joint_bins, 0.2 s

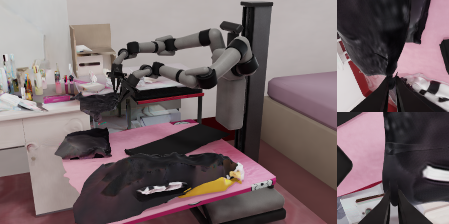R joints -65 39 -45 -87 -2 40 -77, 575 -150 263, 17 25 -95, 98 -16 13, 9. L joints -61 18 -60 -99 -49 62 -74, 588 12 260, 61 9 -79, -79 10 -60, 9. Camera 955 1703 825, -32 -88 -34, -94 34 0

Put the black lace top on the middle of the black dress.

123 135 123 107 139 147 128 0 122 148 125 104 134 132 118 0
